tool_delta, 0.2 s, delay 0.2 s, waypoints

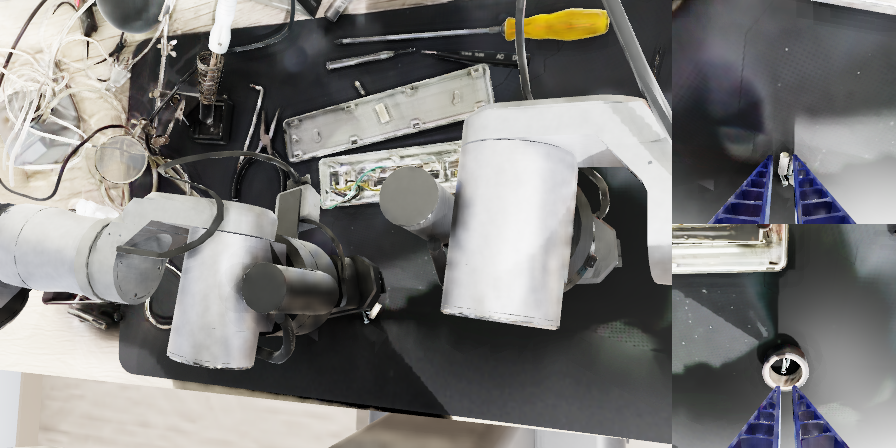R -37 645 28, 0 100 0, 100 0 4, 11. L -256 682 -2, 1 100 0, 98 -1 20, 18. Camera 696, -38 92 11, 92 38 0

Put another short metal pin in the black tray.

R500500500500499502501 L499500501500500500482
